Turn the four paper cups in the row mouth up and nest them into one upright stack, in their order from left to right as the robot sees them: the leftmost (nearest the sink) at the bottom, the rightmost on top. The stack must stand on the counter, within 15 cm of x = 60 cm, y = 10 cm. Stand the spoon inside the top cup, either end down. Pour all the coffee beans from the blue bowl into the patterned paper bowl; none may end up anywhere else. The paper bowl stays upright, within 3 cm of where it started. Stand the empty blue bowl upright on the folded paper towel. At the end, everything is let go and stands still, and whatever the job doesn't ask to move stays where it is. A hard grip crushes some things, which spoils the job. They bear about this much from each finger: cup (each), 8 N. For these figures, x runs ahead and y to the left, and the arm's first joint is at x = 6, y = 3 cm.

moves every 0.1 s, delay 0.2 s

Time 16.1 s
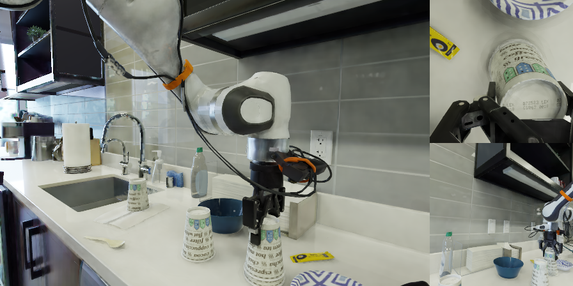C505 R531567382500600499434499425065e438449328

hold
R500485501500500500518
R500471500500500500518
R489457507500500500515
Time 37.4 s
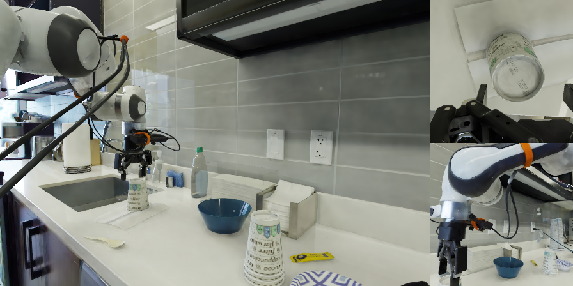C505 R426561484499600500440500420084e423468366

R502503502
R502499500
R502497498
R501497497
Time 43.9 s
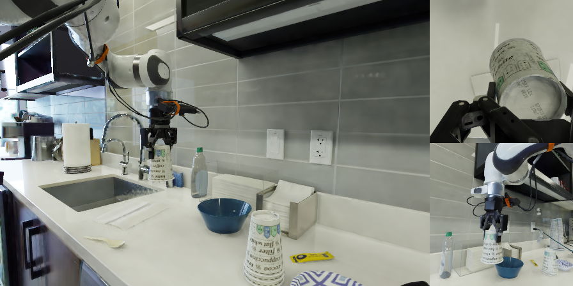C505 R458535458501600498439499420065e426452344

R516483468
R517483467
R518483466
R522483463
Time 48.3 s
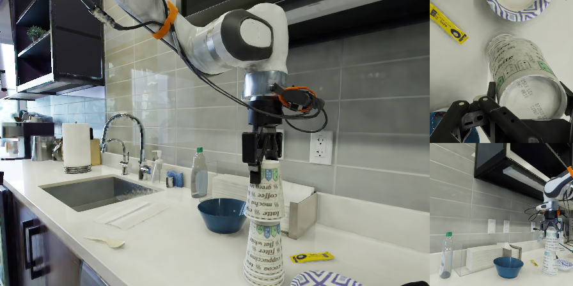C505 R529535381500600497439498420065e429444320

R503483508504501501500
R502485506
R499490503
R497495500
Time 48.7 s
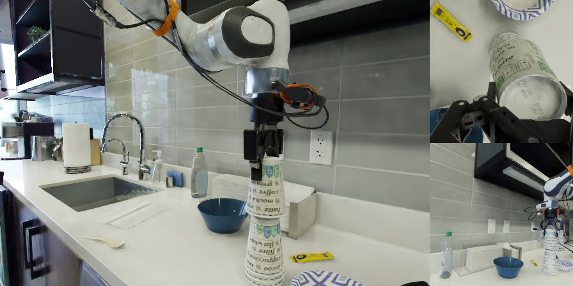C505 R530532383501600500439501421065e429445320

R496499500
R497501500
R498502500
hold
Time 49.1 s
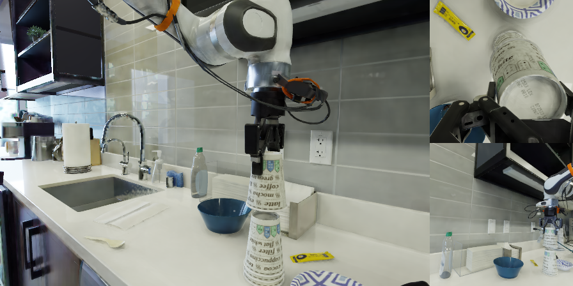C505 R530530383500600500439500421065e430445320

hold
hold
hold
hold
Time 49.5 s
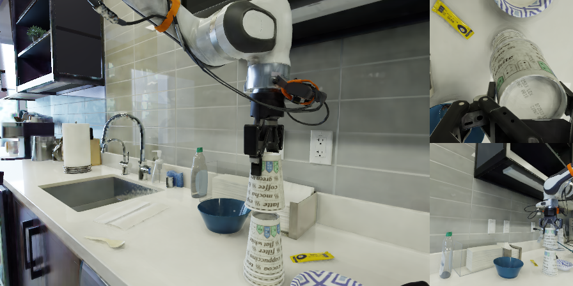C505 R530531383499600500439500421065e430445320

hold
R500514500
R500529500
R500537500
R501546501
R501550501
R501543501
R500539501
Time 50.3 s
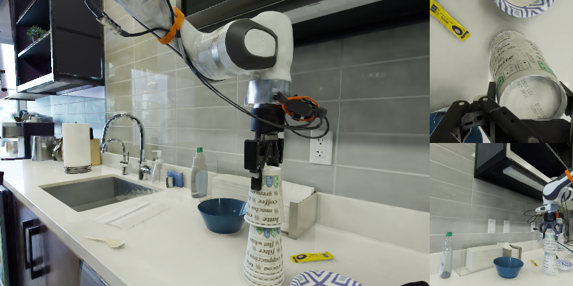C505 R530542383498600499439498421065e432446322

R499534500
R498533500
R498533499
R498529499
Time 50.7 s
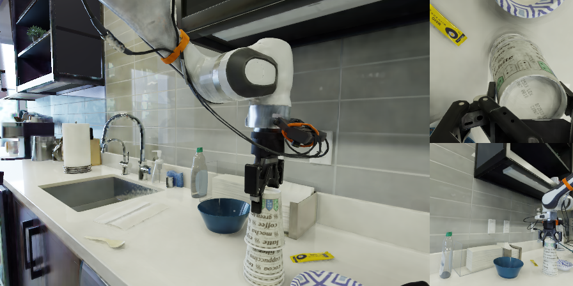C505 R530553383498600498439497421065e435447324

R498524500
R496514502499499495500
R493507505497499491500
R488501508492499486500
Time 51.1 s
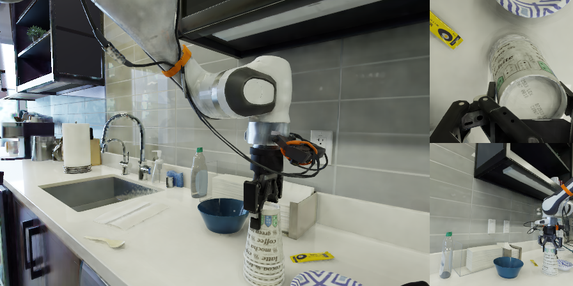C505 R530560383498600498439498421065e436448326

R482497511489500482500
R475495514488500480500
R471495516488500479500
R467498518490500481500
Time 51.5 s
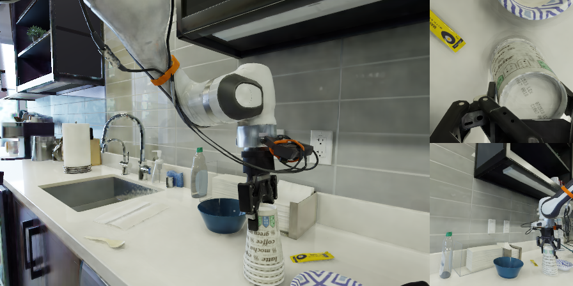C505 R529560385509599489439497421065e435447326

R466500519492500484500
R464504520496500489500
R462507519499501493500
R462513518500501496500
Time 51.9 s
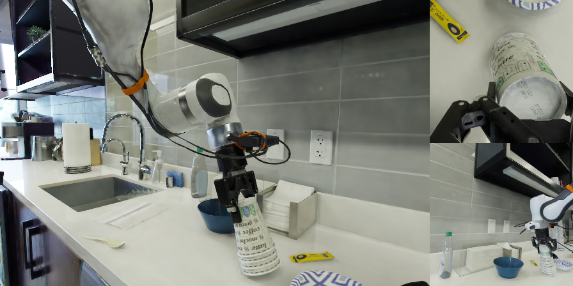C505 R520560393527594477440498420065e430446328

R462517517
R464523516503500501500
R467527517505500505500
R477522512505500504500
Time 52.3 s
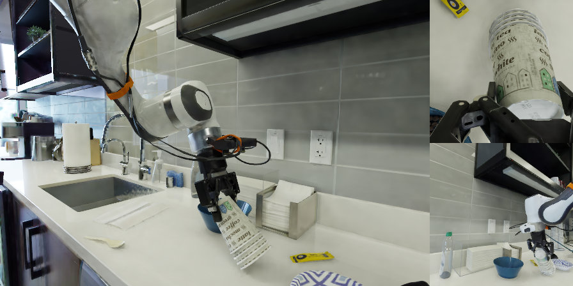C505 R509563400528593477439499421065e429446329

R482524510507501506500
R484525509507500506500
R485524509507500506500
R488523507507499505500
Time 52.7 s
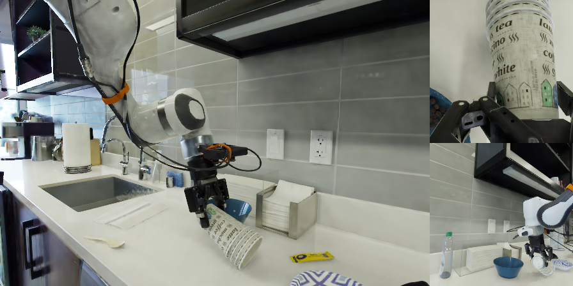C505 R503568403523595480439498421065e429447331

R490520506506499505500
R492517504506499504500
R493514503505499504500
R494511503505499503500
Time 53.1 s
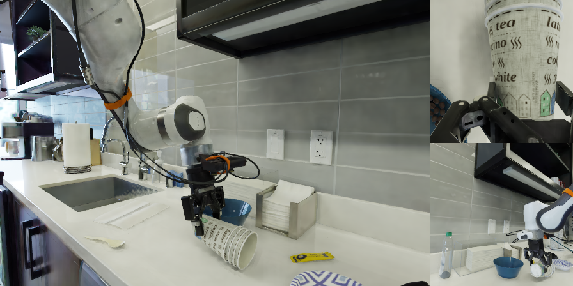C505 R500575405516597484438498422065e431448333

R494510503505498503500
R494510503506498503500
R493511503506498503500
R494509502505499502500
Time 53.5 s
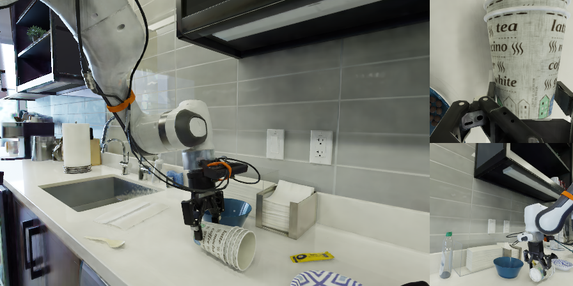C505 R499578406513598487438498421065e432449334

R495507501504499501500
R496504501503499500500
R496502501503499500500
R496502501503499500500
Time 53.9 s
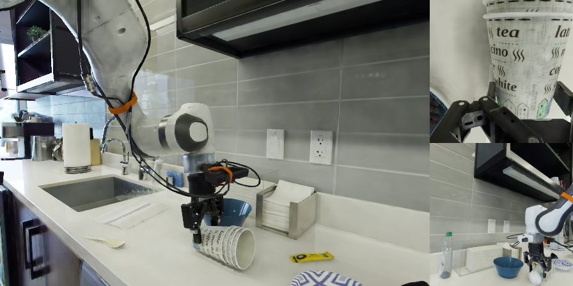C505 R499580407511599489438498422065e433449334

R496501501503499500500
R497501500
R497501500
R497500499
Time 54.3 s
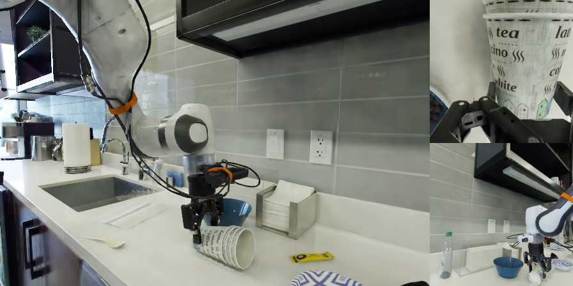C505 R499580407511599490438499421065e433449334

R497500499
R497500499
R498500499
R498499499
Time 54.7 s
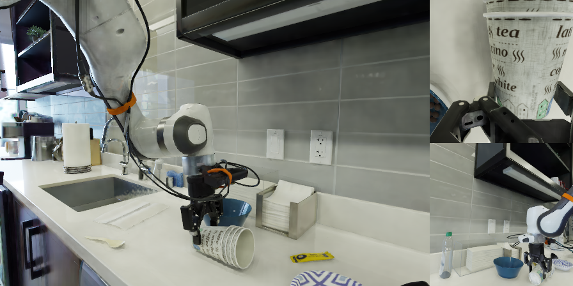C505 R498580407511599492439500421065e433449333

hold
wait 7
R501499500499500500513
R501499500499500500513
R501499500499500500510
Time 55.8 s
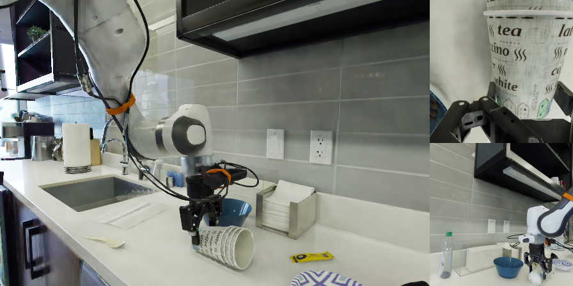C505 R498580407511599492439500421068e432449333

hold
hold
hold
hold
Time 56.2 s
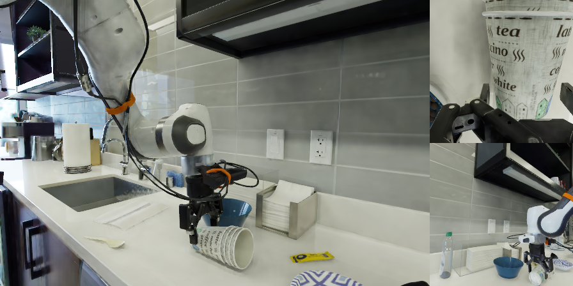C505 R497580407511599491439500421078e432449333

hold
R502500501
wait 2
R510501494505500506500
R518501487510500512500
R518501487509500511500
R523500485510500512500
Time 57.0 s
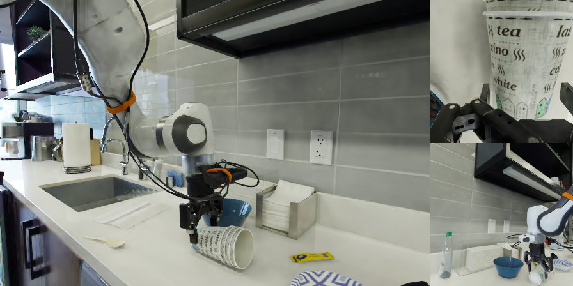C505 R498580406506600494439499421078e433449332

R520501487510500512500
R516501490511499512500
R513503494508499509500
R511506496505499506500
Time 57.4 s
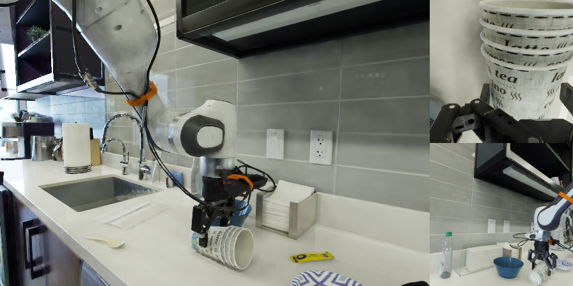C505 R504579401494600504439499421078e435449330

R509509498503500503500
R508511499
R508511498
R509511498
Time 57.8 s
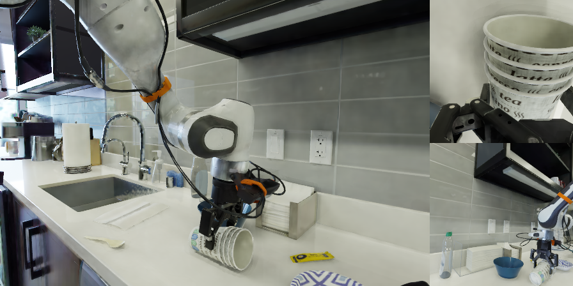C505 R506579399490599507439500421078e437449330

R510512496
R512513495
R511514495
R510513496
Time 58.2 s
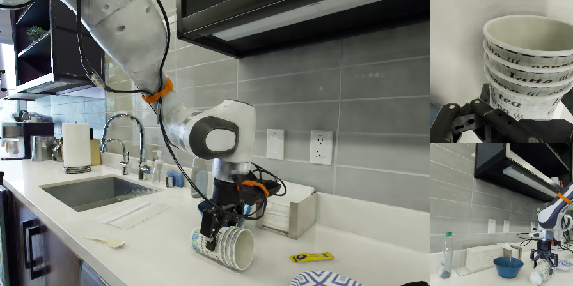C505 R507579399490599508439500421078e437449330

R508513496
R508512496
R507512497
R507512497
R507512497
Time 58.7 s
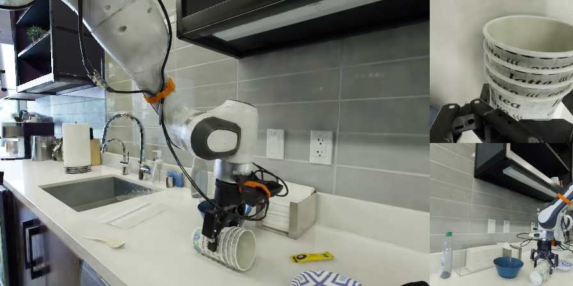C505 R508580399489599508439500421078e438449330

R507512497
R507512497
R506512497
R506512497
R506512497
R506512497
R506512497
R506512497
R506512497
R507505496499500500500
R508498496499500499500
R510489494494500493500
R510481494490500488500
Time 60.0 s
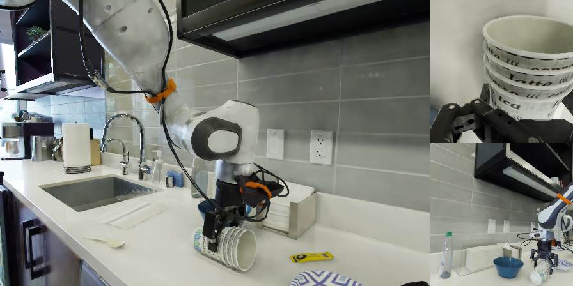C505 R508580398489599508439500421078e438449330

R508473495486501483500
R503466497485501479500
R500463498484502477500
R498463496484502477500
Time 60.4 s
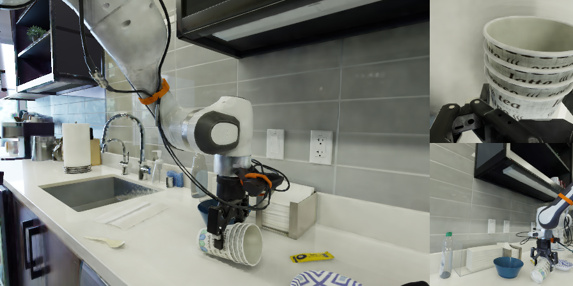C505 R513576397503600496441499420078e436449330

R497468495484502477500
R497472495484502476500
R495480496485502476500
R492486498485502477500
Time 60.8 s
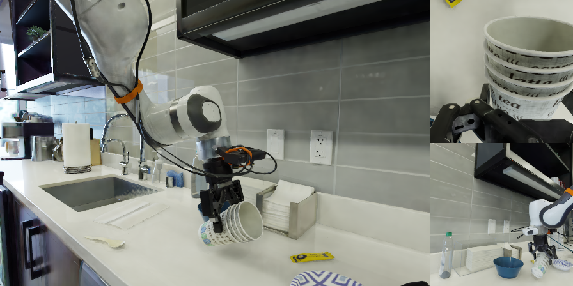C505 R513567396526594479441498420078e431447329

R490491500486501477500
R489494501486501477500
R490496502486500477500
R490498503486500478500
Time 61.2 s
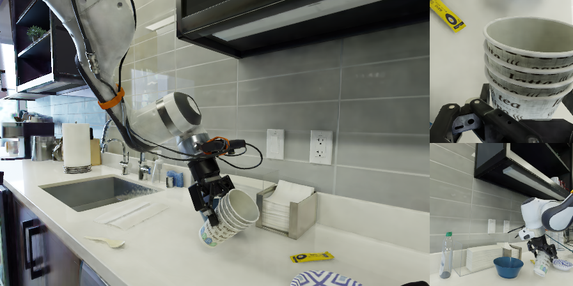C505 R511563395546581464440498420078e428447332

R491498504486500478500
R492498505486500477500
R496498507491500483500
R496498509491499483500
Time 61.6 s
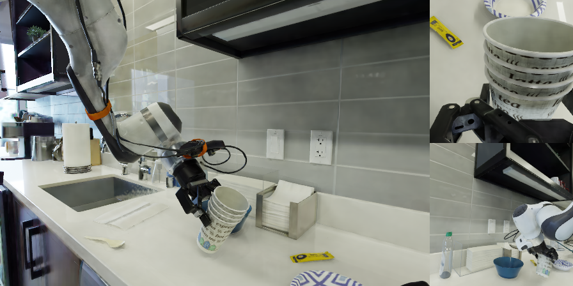C505 R507562394561563452440497420078e428449337

R497497509490499482500
R498496508493499485500
R495498509492499484500
R494498509490499482500
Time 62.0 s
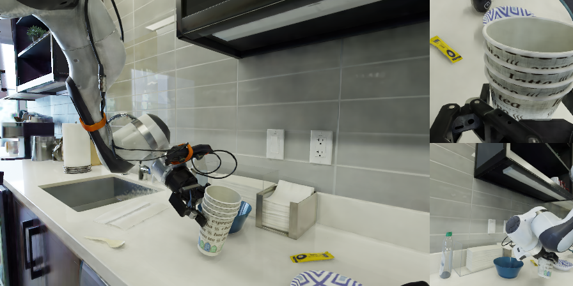C505 R506561394570547446440497420078e428452344

R496498509493499485500
R497501510496498489500
R500501510500498493500
R502499507501499496500
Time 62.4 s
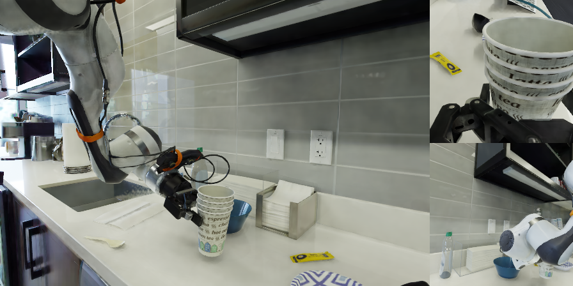C505 R504561395575533442440497420078e428455349

R502497506502499497500
R501497506502499497500
R500499505502499498500
R499500503
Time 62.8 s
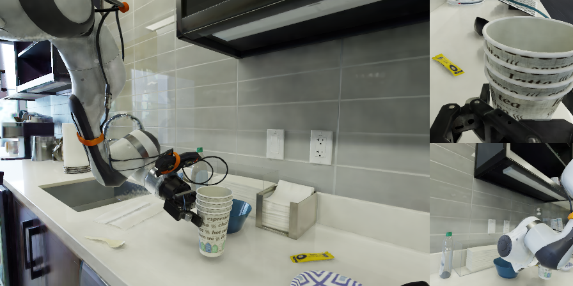C505 R505560396576531443440499420078e428457351

R499501501
hold
hold
hold
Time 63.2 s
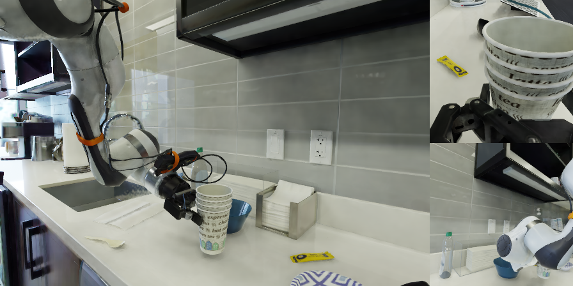C505 R504560397577531444441501420078e428457351

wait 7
R497505502497500498500
R495510503496500497500
R494513504495500496500
R495512506496500496500
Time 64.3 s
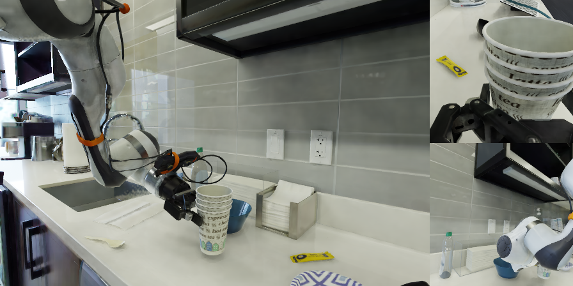C505 R504561396577530443441500420078e429457352

R497510507497500497500
R498508507498500497500
R499507506
R499507505
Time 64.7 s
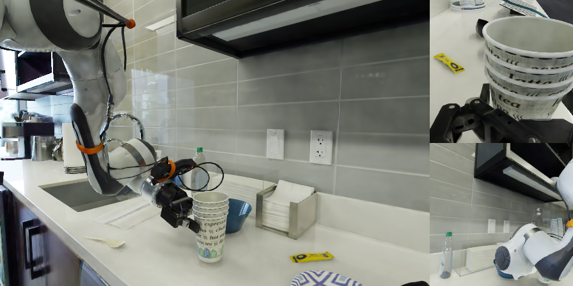C505 R503565396578526443441498419078e430460356

R499507505
R500505505
R499505505
R499505505
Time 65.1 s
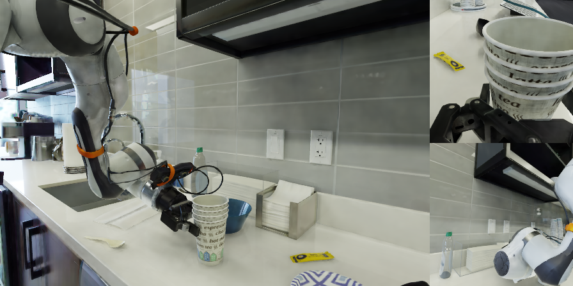C505 R503567396578524443441499419078e430461357

R499504505
R499504505
R499504505
R499504505
R499504503
R500503501
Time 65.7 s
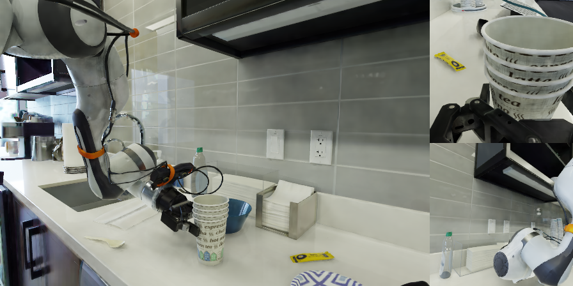C505 R503567397578524443441499419078e430462358

hold
R501498498
R501497498
R499497498
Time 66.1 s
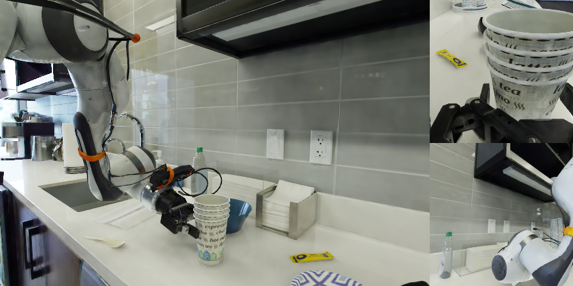C505 R503569398579524443441499419078e430463360

R498498498
R498498498
R498498498
R498498499
R499498499
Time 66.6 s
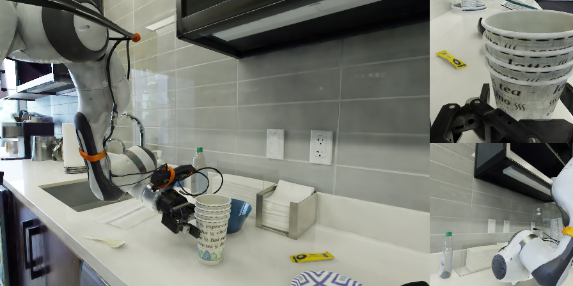C505 R503568398578524442441499419078e430463360

R499498499
R499498499
hold
hold
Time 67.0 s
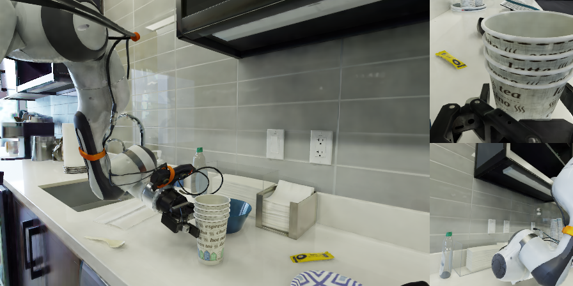C505 R503568398578524442441500420078e430463359

hold
hold
hold
hold
